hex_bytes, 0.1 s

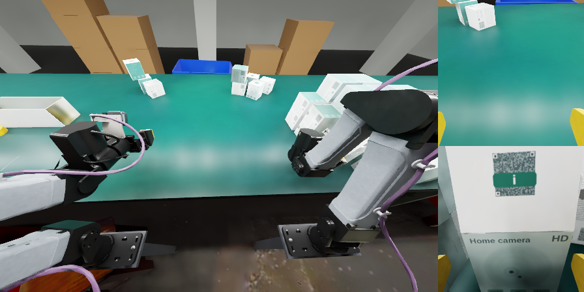R 468 385 317, 96 9 26, 26 4 -96, 92. L -310 323 336, -4 28 96, 100 0 4, 92. Camera 466, 2 76 65, 100 -2 0

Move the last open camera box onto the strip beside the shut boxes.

8667EE78983B7EE80C000800800800800800800000
